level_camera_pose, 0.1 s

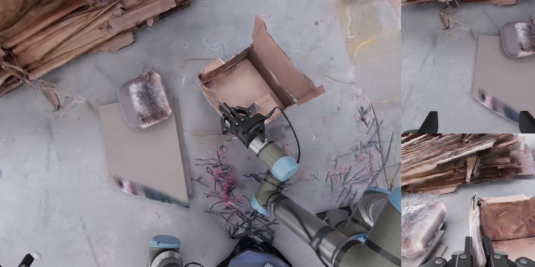R -4 907 88, -61 40 68, 79 26 56, 15. L -511 564 -313, -11 89 44, 96 -2 28, 88. Camera 1110, -10 100 -1, 100 10 0
R499727272439540568579526556015 L372641172489589544596498528088

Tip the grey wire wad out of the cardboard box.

R499727272437539567578525558000
